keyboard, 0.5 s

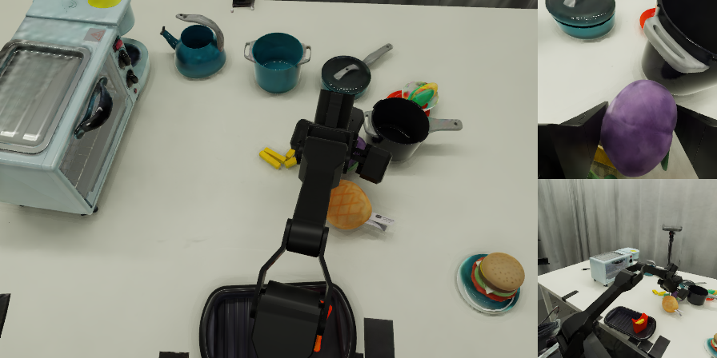R 156 737 484, 38 75 55, 87 -8 -49, 63. Camera 769, 0 87 49, 100 0 0

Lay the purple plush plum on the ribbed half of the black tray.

> a8 r20 s9 x6
